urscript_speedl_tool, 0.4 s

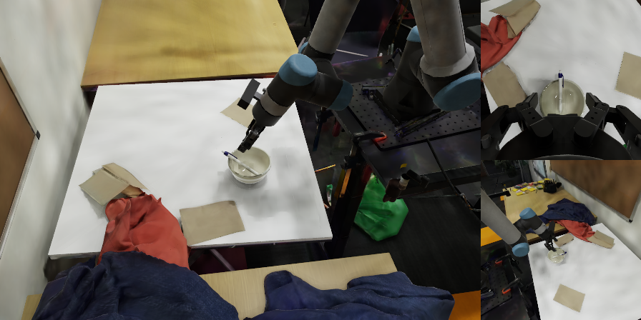R 19 755 809, -41 90 15, 32 -1 95, 85. Camera 912, 0 72 69, 100 0 0

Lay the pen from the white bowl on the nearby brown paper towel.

speedl(in_tool([-0.042, 0.000, 0.023, 0.02, 0.09, 0.00]), a=5)
rq_move(0)
